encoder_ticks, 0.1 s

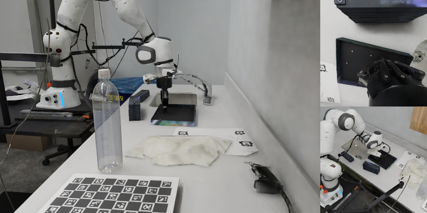R joints 10 25 -15 -130 16 155 -29, 528 -68 20, 0 0 -100, -18 98 0, 5. Camera 635 -1264 387, -10 95 -28, 99 11 -1
2159,2337,1874,568,2231,3815,1721,5

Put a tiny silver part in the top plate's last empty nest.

2196,2218,1820,511,2159,3753,1763,0
